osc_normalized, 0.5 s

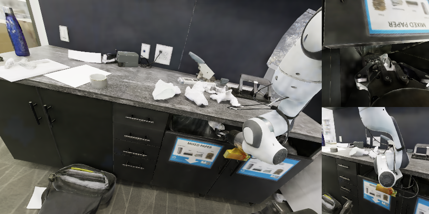R 645 -207 -131, 88 -1 -47, 9 98 15, 27. Camera 122 342 365, 81 -25 -53, -18 -97 18

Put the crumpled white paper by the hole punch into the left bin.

[0.039, -0.003, -0.016, -0.008, -0.013, 0.005, -0.71]
